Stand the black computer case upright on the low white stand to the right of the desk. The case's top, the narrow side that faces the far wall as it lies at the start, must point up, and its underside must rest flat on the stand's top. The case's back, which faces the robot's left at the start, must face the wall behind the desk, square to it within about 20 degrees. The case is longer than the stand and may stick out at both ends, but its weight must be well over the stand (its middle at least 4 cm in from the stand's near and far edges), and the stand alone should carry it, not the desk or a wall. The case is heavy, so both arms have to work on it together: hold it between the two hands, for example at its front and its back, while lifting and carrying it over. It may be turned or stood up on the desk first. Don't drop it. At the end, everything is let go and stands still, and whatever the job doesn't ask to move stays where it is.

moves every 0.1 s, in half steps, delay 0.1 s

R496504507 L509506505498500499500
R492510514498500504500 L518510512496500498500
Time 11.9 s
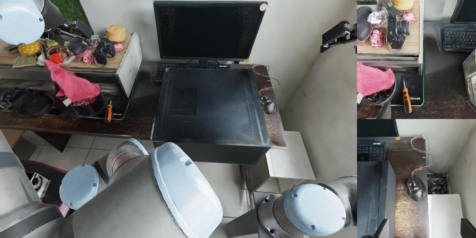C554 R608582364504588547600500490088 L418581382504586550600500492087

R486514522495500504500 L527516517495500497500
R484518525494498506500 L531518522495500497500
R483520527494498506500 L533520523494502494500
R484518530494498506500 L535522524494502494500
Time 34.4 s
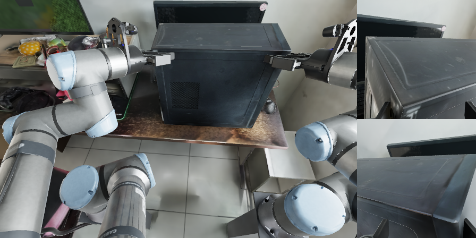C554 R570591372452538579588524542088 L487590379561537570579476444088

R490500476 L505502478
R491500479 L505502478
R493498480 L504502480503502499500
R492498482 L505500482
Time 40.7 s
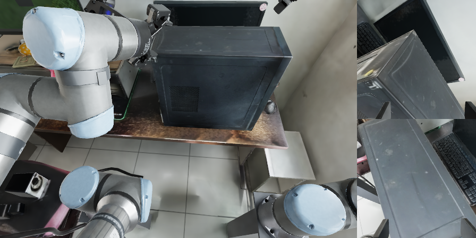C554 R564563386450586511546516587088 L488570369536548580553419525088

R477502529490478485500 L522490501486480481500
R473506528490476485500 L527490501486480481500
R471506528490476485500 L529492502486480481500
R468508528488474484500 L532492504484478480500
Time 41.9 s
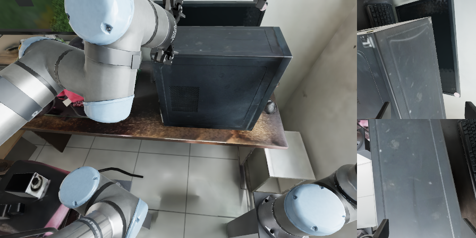C554 R553567396470594484522523595088 L500569371528556578521417552088

R461518517490478485500 L546500507486480481500
R467514514491482488500 L537500507488484484500
R468516512491482488500 L537500507488486484500
R466516511491482488500 L539502508490486485500
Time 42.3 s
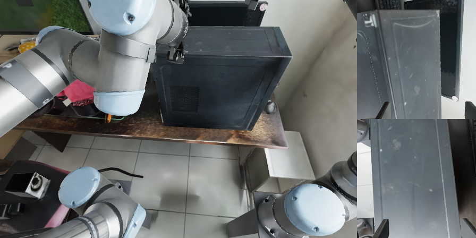C554 R549568398476595479516525596088 L504570372526559577512419558088

R464518512491482488500 L543502510488484484500
R462520511491482488500 L545504509488484484500
R462520511491482488500 L545504509488484484500
R462520511493486492500 L545504509490486485500
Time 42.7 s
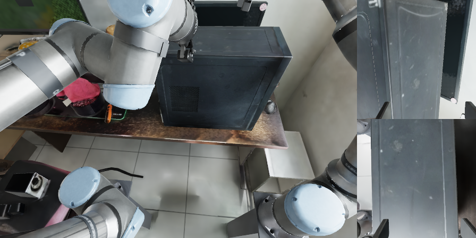C554 R544571399483595473509529595088 L510571373525561575502422563088

R463520509496490495500 L545504509490486485500
R466518509497494496500 L543504510491488488500
R467518507 L541502509492488489500
R468516508 L536502509494490490500
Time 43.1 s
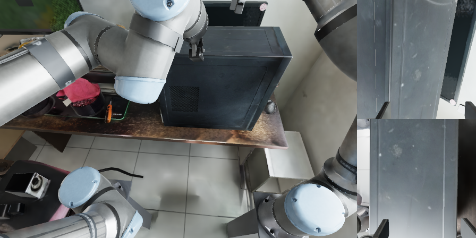C554 R540573400487595471506530595088 L515572374524563574494425566088

R471516507 L535502508493492492500
R474514506 L530502507495492493500
R477514505 L527502506495494493500
R479512505 L522500505497494494500
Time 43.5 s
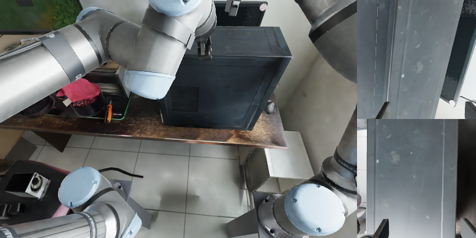C554 R537574401487595471506530595088 L519572375524564573490427567088

R482512504 L520500504496496495500
R484512505 L520500504
R485510503 L519500503
R485510503 L516500504
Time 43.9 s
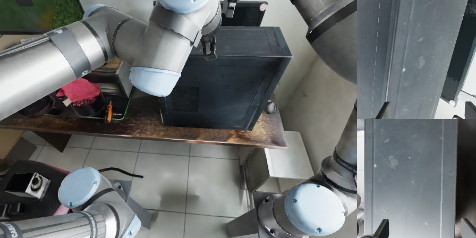C554 R535576401487595471506530595088 L521573376524565572487428569088

R487508502 L514500503
R487508502 L514498503
R489508503 L512498502
R490508501 L512498502
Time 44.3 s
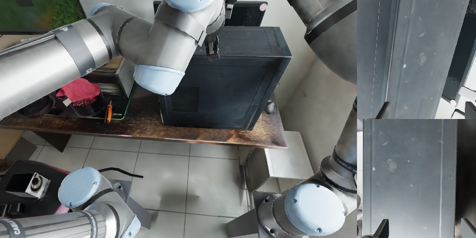C554 R533577401487595471506530595088 L523573376524565572487429569088

R490506501 L510496503
R490506501 L510496503
R490506501 L510496503
R492506502 L510496503
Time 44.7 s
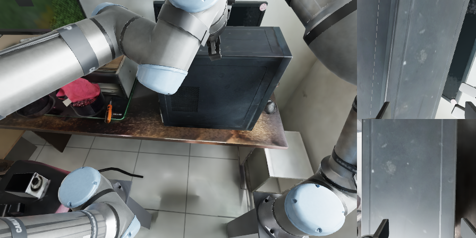C554 R533577401487595471506530595088 L524573376524565572487429569088

R492506502 L510498503
R492506502 L508498502
R493506501 L508498502
R493506501 L508496502
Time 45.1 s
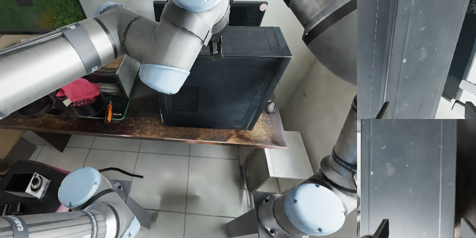C554 R532578401487595471506530595088 L525574377524565572487429569088

R493506501 L509496500
R493504501 L509496500
R495504502 L508496502
R495502502 L506496501
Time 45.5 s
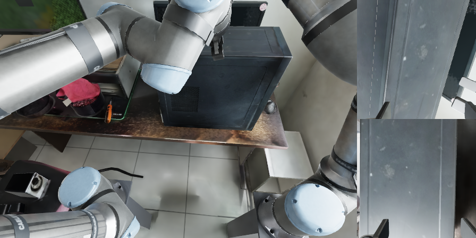C554 R531578401487595471506530595088 L526574377524565572487429569088

R497502501 L504496502
L502496501
L502496501
L500496500
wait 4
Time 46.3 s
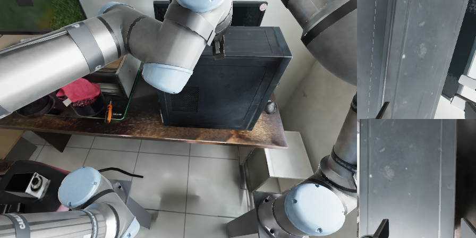C554 R530579402487595470506530595088 L527573377524565572487429569088

R500502500 L500500500
R500504500 L501502498
R500506500 L501504498
R500506500500498500500 L501506498
R500506500 L499508497
R500506500 L498510499
R500506500 L498510499502500501500
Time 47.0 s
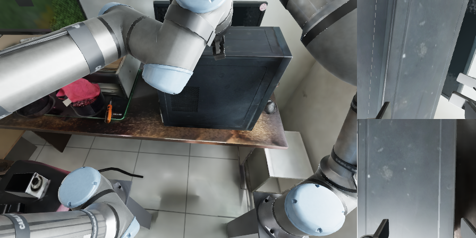C554 R530580402487595470506531595088 L527574377524565572487428569088

R500506500 L498510499
R501504498 L500510500
R501504498 L501510498
R501504498 L501510498
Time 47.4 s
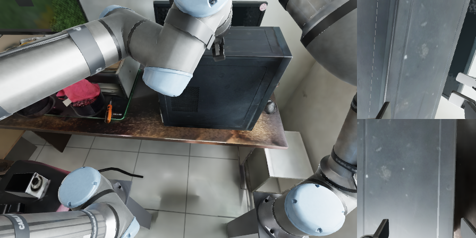C554 R530581402487595470505531595088 L527574377524564573487428568088

R499504497 L501512498
R499504497 L501512498
R499504497 L500512500
R501504498 L500512500
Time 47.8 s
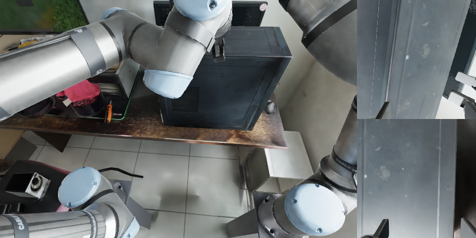C554 R530582402487595470505531595088 L527575377524564573487428568088

R501504498 L500512500
R501504498 L500512500
R501504498 L500512500
R501504498 L500512500
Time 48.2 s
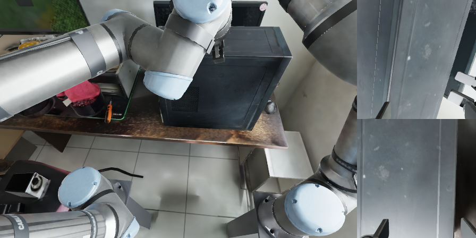C554 R530583402487595470505531595088 L527576377524564573487428568088

R501504498 L500514500
R501504498 L500514500
R500504500 L500514500
R500504500 L500514500
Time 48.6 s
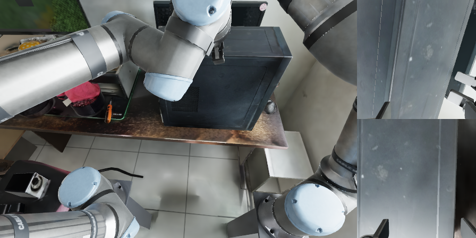C554 R530584402487595470505531595088 L527577377524564573487428568088

R500504500 L500514500
R501504498 L500514500
R501506498 L500514500
R501506498 L500514500
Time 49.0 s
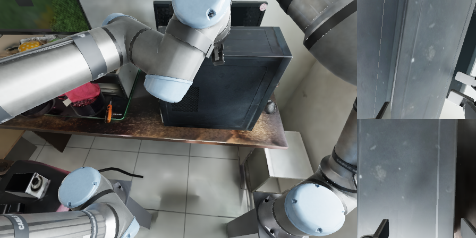C554 R530585402487595470505531595088 L527578377524564573487428568088

R501506498 L500514500
R501504498 L500514500
R501504498 L500514500
R501504498 L500514500
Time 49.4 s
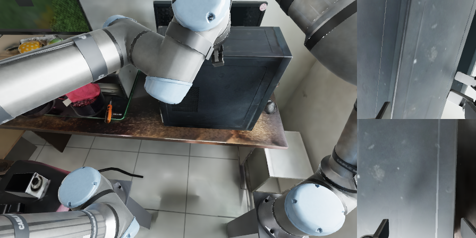C554 R530586402487595470505531595088 L527579377524564573487428568088

R501504498 L500514500
R501504498 L500514500
L500512500
R500502500 L500512500
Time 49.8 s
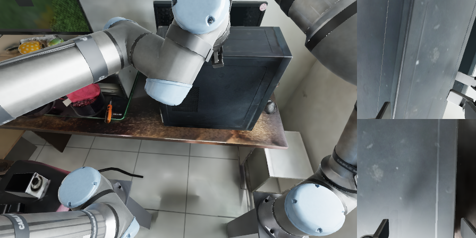C554 R530587402487595470505531595088 L527580377524564573487428568088

R500504500 L500514500
L502514501
R501504498 L502514501
R501504498 L502514501
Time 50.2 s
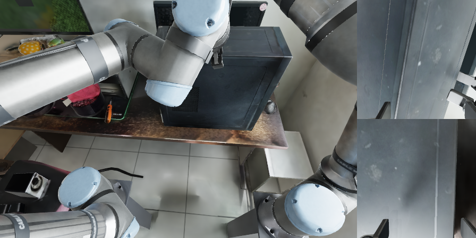C554 R530587402487595470505531595088 L527580377524564573487428568088

R501504498 L500514500
R501504498 L500514500
R501504498 L500514500
R501506498 L500514500
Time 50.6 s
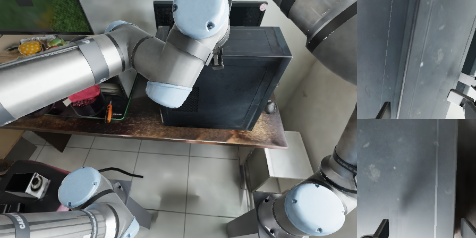C554 R530588402487595470505531595088 L527581377524564573487428568088

R501506498 L500514500
L500512500
R500502500 L500512500
R500502500 L500512500
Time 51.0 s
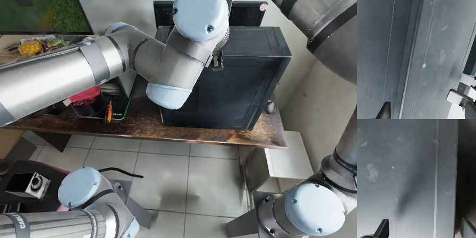C554 R530589402487595470505531595088 L527582377524564573487428568088

R500502500 L500514500
R501504498 L500514500
R501506498 L500514500
L500512500
